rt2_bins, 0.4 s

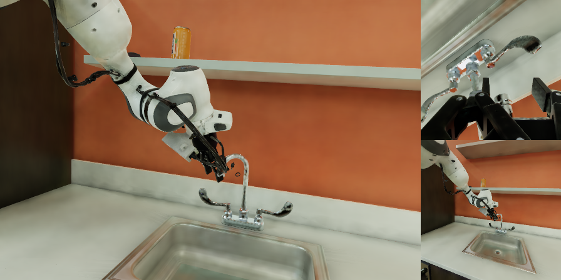R 727 -157 172, 46 -15 -88, 57 80 17, 50. Camera -79 -378 402, 95 28 -15, 30 -95 7

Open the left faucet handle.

0 145 158 109 138 125 104 103
